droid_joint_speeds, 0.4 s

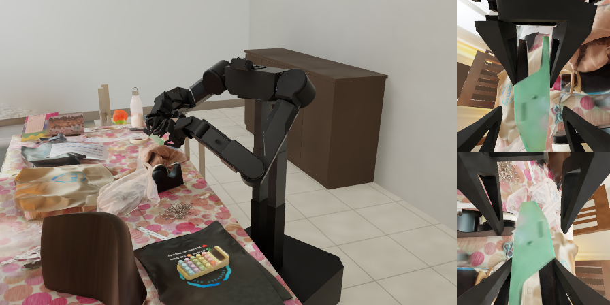R joints 20 58 -20 -129 -12 44 20, 432 -287 202, 72 46 -52, 65 -18 74, 44. L joints 41 2 -60 101 -1 -40 -39, 440 -237 206, 26 -88 -40, -64 15 -75, 68. Torso joints 80. Base. Camera 1556 1134 778, -70 -63 -34, -67 75 0

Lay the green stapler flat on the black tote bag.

[0.00, 0.00, 0.00, 0.00, 0.00, 0.00, 0.00, 1.00, 0.00, 0.03, -0.04, -0.09, -0.08, 0.06, 0.06, 0.32, 0.000, 0.000, 0.000, 0.000]
